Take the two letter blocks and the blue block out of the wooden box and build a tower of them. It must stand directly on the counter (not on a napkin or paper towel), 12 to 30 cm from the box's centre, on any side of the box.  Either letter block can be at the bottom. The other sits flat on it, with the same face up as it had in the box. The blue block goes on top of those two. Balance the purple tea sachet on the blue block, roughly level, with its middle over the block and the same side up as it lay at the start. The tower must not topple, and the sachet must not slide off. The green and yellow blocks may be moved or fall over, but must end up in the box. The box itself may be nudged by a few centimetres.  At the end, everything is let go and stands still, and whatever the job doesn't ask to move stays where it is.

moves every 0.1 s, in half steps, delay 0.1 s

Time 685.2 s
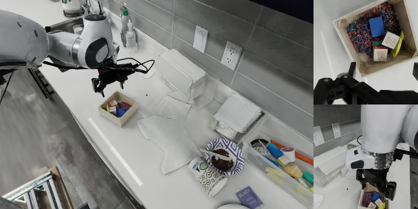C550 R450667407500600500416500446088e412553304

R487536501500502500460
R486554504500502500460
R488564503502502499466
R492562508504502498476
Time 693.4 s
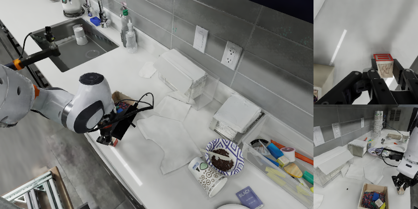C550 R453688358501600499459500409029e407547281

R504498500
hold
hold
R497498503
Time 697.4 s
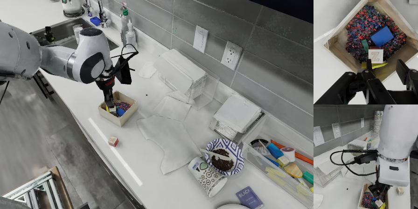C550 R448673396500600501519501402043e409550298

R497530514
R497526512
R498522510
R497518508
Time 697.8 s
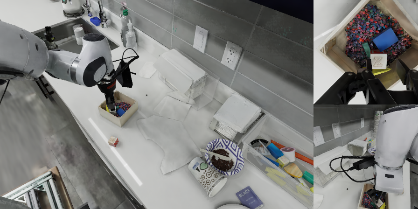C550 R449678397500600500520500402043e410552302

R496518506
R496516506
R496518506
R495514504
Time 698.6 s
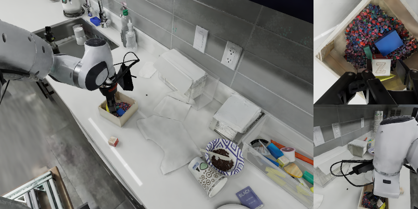C550 R449683398500600500520500402043e411553305

R494498502
R494498502
hold
hold
R504498498
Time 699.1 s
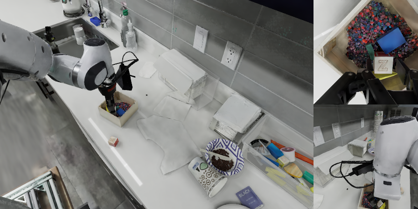C550 R448683399500600500520500402043e411553305

R504498498
hold
hold
hold
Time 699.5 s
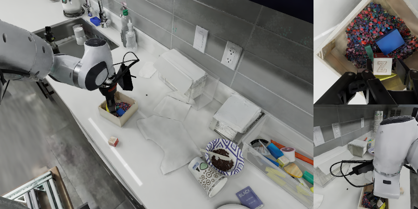C550 R448683398500600500520500402043e411553305

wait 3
R501502502
R500506506500498500500
R500512506
R502518504
R501524502
R501530497
R501526497
R499520498
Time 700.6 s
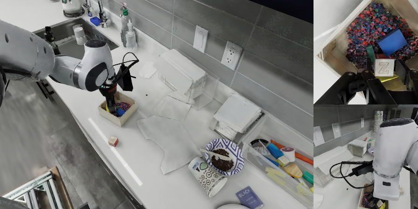C550 R448685399500600500520500402043e412554306

R499514498
R499512498
R499510498498498501460
R499510498498498501460
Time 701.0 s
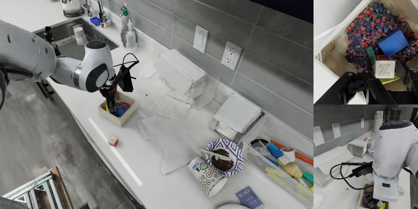C550 R448686399500600500520500402041e412554307

R499510498498498501460
R499508498500500500470
R499496498500500500471
R499482498500500500471
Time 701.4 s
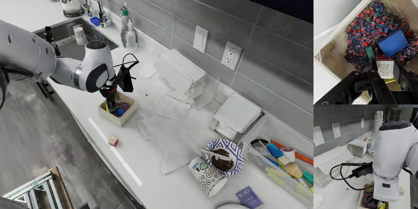C550 R448686399500600500521500402029e412554306

R501444497
R500406496
R503380475498506501490
R504370453498510501490
R506392422496526502490
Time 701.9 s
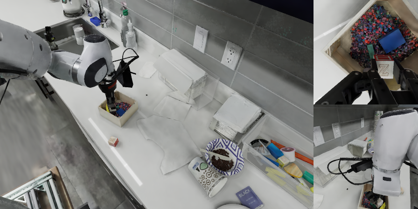C550 R449675399500600502520502402029e410552301

R507422399496540500490
R504454407496536500490
R505474398495538498490
R505482394495540498490
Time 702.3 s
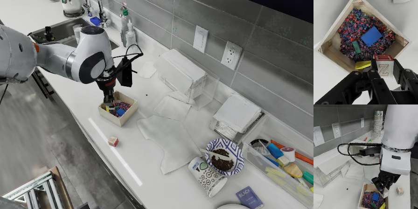C550 R450668391499600502507502400029e408548291

R507484397495538498490
R509482392497540497490
R511482387497542497490
R508482397498540496490
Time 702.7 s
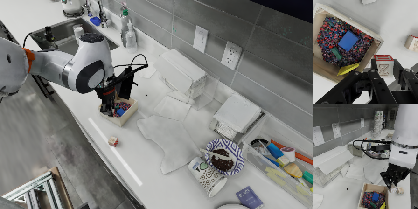C550 R452668379498600501489501401029e406547283

R508492395498544496490
R507502397498548496490
R505504420498538496490
R505518439500526496490
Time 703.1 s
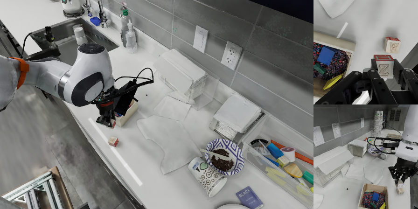C550 R453669366498600500469499405029e403546275

R504528457502516495490
R504534464500510496490
R505528470500508496490
R506524478500506496490
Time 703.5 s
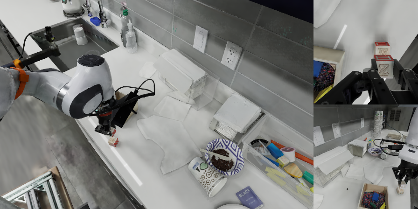C550 R453674360498600500463499407029e403546272

R507522486500504496490
R509520490498504496490
R508520492498504496490
R508520494498504496490
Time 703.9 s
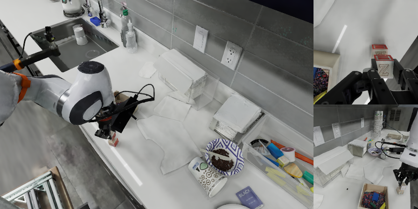C550 R453677359498600501462500407029e403546273

R508520494
R508518494
R508512494
R508506494
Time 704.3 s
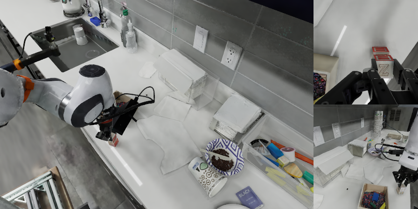C550 R453680359498600500462500407029e404546275

R507502495
R507498495
R507498495
R505496496
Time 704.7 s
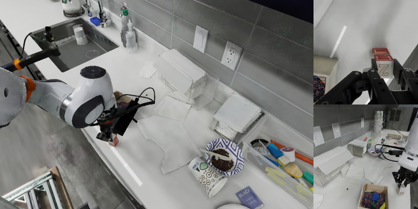C550 R453681358498600500462500408029e405546276

hold
R496498500
R494496500
R496496500
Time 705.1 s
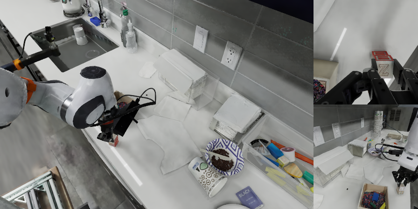C550 R454681358500600500461499408029e405546276

R497496499
hold
hold
hold
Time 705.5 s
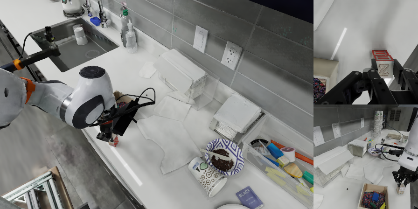C550 R454681358500600500461500408029e405546276

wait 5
R500502504
R499504509
R499510509
R499514509
R501514508
R501514508
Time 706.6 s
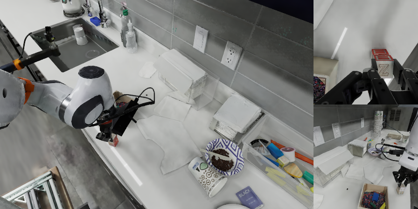C550 R453681358500600500461500408029e405546275

R501514508500500500516
R501512508500500500516
R500510506500500500516
R500506506500500500509
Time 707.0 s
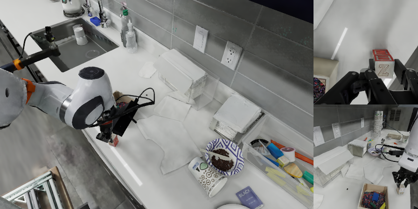C550 R453682358500600500461500408045e405546276

R500488504
R500470504
R502438510
R499408513
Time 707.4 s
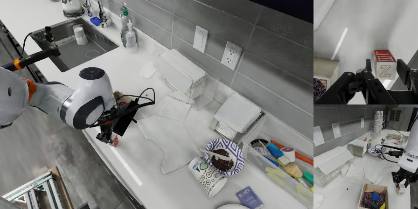C550 R454681360500600501461501408045e405546276

R498406536498508501500
R497416555496518502500
R496436569496522502500
R498460579494524502494
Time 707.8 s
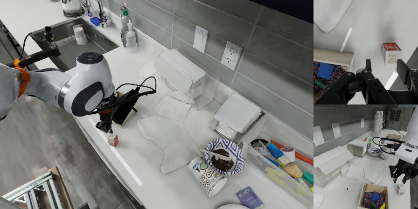C550 R455670367502600503456503410045e404546275

R500480587493526505494
R501494595493528505500
R502500571492520508500
R502504573492520508500
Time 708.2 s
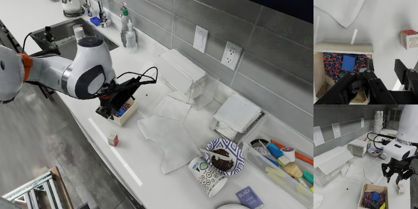C550 R456667378503600503446504416039e406547281

R503502579492522508500
R503500590493526505500
R502520586493524505500
R499540574493520505500
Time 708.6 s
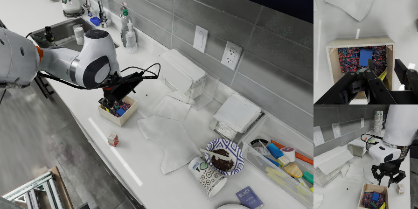C550 R457668389502600503438504422039e409549292

R499538548494514507500
R500546530496508506500
R501544519497504503500
R499542513
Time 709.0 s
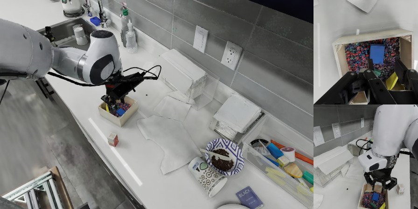C550 R457675396501600500433501426039e412552301

R498532512
R498528510
R498522510
R497518508
